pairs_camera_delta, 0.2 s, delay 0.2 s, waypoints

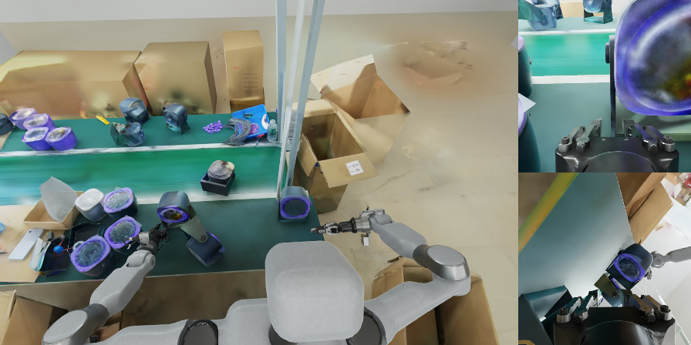R 257 274 1130, -97 16 20, -19 5 -98, 30. L -495 266 1242, -6 -34 94, 100 -4 5, 29. Camera 1137, 0 -65 -76

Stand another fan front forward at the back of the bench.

R: position x=-76 y=-13 z=-11 rotation rx=-4.6 ry=-5.8 rz=-4.6 grip=+1 | L: position x=+7 y=+15 z=-77 rotation rx=+0.5 ry=+0.1 rz=-0.1 grip=+1
